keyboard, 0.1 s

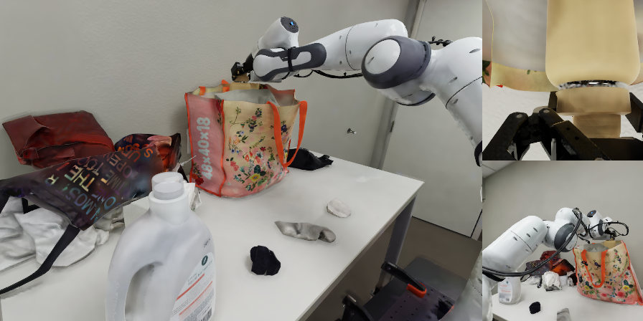R -2 15 1151, -43 52 74, -86 0 -50, 69. Camera 450, 2 32 95, 100 -6 0

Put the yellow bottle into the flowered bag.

> x40
